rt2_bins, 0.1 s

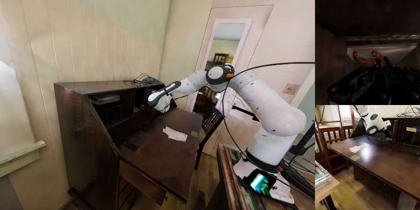R 821 -223 42, 77 -11 -63, 13 99 0, 10. Camera 356 589 419, 32 -89 -33, -91 -39 16

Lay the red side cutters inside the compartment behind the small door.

0 134 128 127 128 126 128 255
